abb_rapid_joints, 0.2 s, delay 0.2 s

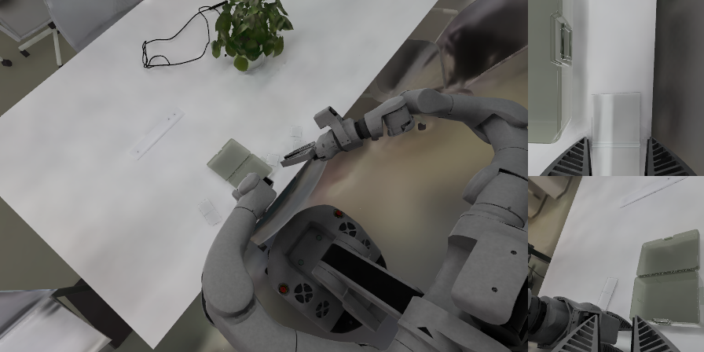R joints -66 -69 16 -139 139 -37 -41, 441 -87 265, 51 60 -61, 17 -77 -62, 30. L joints -45 23 121 -97 -61 57 -25, 450 79 22, 0 0 -100, -100 -3 0, 54. Camera 308 199 1093, 18 -23 -96, -78 -63 0
T_ROB_R: MoveAbsJ [-66.1,-68.9,16.1,-138.6,138.8,-36.9,-40.6], vmax, fine, tool0;
T_ROB_R: g_MoveTo 30.1;
T_ROB_L: MoveAbsJ [-44.9,22.8,121.4,-97.2,-61.4,56.5,-25.5], vmax, fine, tool0;
T_ROB_L: g_MoveTo 54.0;

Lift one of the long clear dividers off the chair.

T_ROB_R: g_MoveTo 29.5;
T_ROB_L: MoveAbsJ [-44.2,22.7,121.6,-96.8,-61.1,56.2,-24.9], vmax, fine, tool0;
T_ROB_L: g_MoveTo 53.7;
